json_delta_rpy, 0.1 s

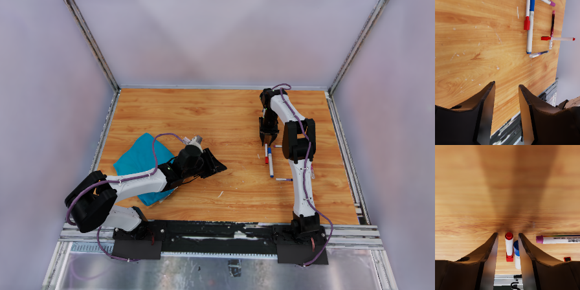R 404 -210 12, -13 1 -99, -6 -100 0, 25. L 227 -3 105, 53 -65 -54, 1 -63 78, 30. Camera -178 -12 970, 51 3 -86, 3 -100 -1

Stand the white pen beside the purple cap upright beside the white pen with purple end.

{"right": {"grip": 0.27}, "left": {"grip": 0.35}}
